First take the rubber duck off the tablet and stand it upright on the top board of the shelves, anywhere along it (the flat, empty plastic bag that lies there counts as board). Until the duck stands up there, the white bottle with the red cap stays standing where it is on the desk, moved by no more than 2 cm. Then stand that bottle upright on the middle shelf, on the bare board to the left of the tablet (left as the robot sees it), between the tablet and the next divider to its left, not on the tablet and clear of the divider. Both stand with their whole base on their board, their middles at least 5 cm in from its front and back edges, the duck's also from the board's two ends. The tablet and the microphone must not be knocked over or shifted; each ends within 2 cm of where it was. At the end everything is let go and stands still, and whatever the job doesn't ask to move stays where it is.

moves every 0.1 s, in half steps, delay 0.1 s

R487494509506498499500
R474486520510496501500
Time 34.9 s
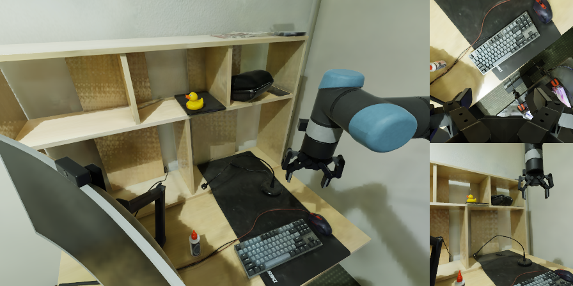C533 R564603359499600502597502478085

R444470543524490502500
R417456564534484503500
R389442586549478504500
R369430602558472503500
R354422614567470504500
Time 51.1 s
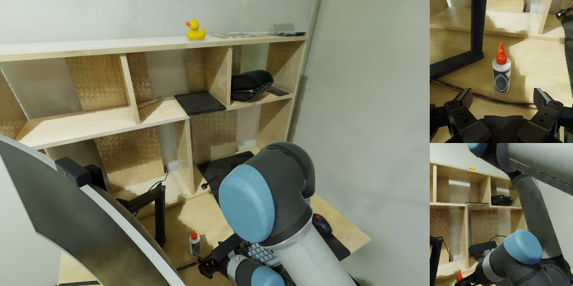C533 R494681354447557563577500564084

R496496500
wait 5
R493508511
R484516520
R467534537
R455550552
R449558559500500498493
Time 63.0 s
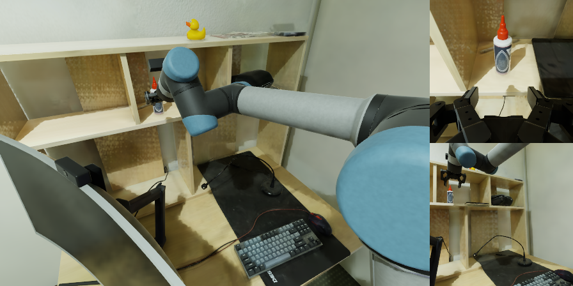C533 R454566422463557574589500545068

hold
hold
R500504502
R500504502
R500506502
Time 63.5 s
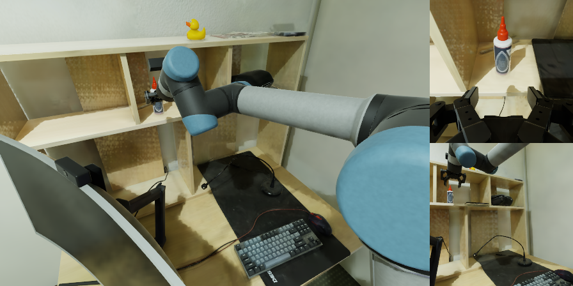C533 R454565422463557574589500545068

R500506502
R500504500
hold
hold
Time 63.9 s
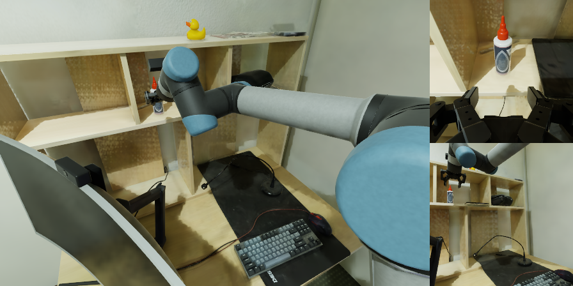C533 R454566422463557574589500545068

done
